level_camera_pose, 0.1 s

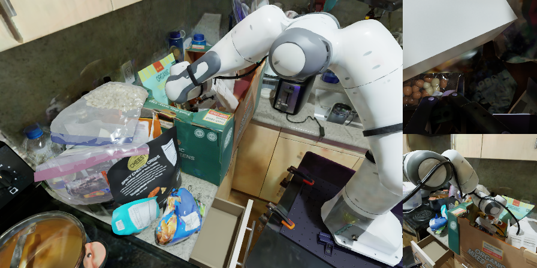R -20 682 674, 20 92 -35, -33 -27 -90, 76. Camera 727, 0 68 73, 100 0 0
R495671418520592465467473410076

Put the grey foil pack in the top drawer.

R496675418519592465469471409077
